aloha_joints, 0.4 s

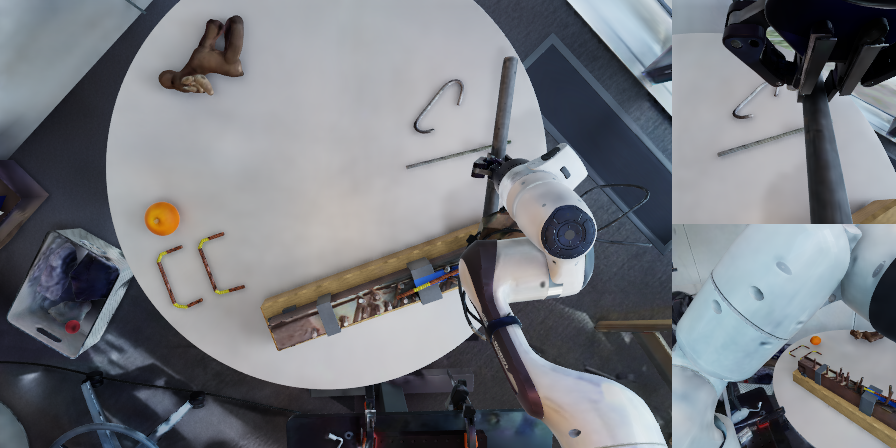R joints -22 46 20 -90 -26 149 14, 761 -69 147, 27 -3 -96, -7 -100 1, 27. Camera 757 231 1100, -13 1 -99, 1 -100 -1
[-0.393, 0.808, 0.346, -1.579, -0.451, 2.608, 0.241, 0.31]

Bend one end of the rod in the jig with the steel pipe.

[-0.431, 0.859, 0.455, -1.540, -0.456, 2.577, -0.019, 0.00]
